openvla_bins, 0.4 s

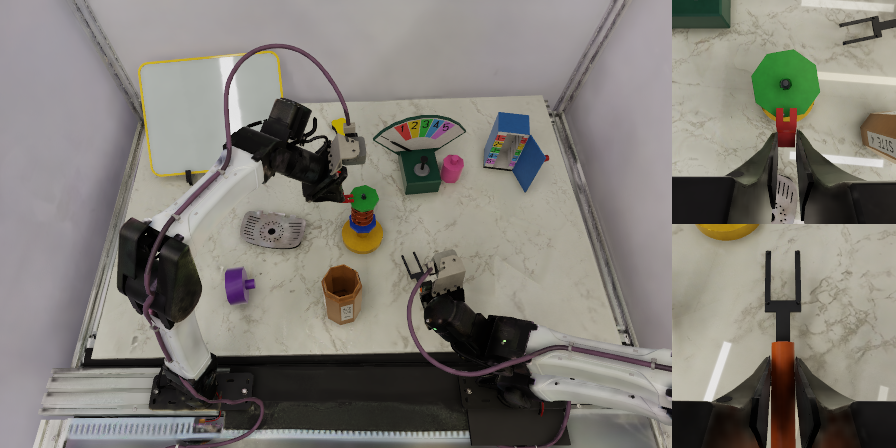R 188 145 941, -24 -46 86, 95 -28 12, 18. L 8 -62 919, 78 23 59, 11 87 -49, 13. Camera 963, -3 -50 -87

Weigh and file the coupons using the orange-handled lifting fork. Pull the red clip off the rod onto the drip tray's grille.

128 128 128 128 128 128 1 107 113 117 141 130 121 0
